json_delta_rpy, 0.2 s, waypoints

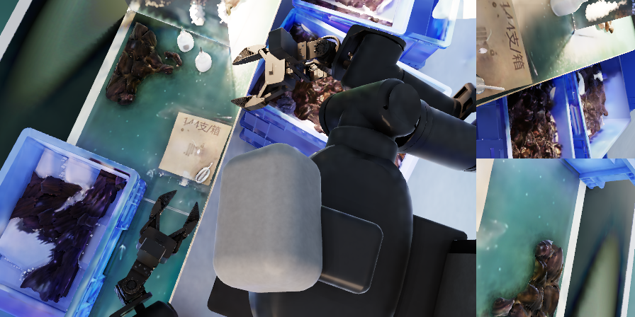R 275 -325 200, 79 24 -56, 29 -96 0, 92. L 293 -34 105, -11 -92 -39, -97 19 -15, 54. Camera 129 35 1084, 7 -21 -98, -94 -33 0

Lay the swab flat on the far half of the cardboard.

{"left": {"position": {"x": -4.1, "y": -16.4, "z": -16.0}, "rotation": {"roll": 0.0, "pitch": -0.3, "yaw": -1.0}, "grip": 0.57}}
